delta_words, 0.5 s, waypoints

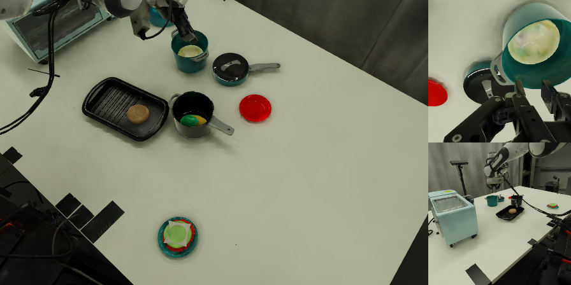R -72 711 706, 34 94 10, -27 -1 96, 26. Camera 845, -1 89 45, 100 1 0

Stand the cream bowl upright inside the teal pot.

R left 10 up 54 near 9 tipnear 1 ccw 1 tipleft 1 open 61
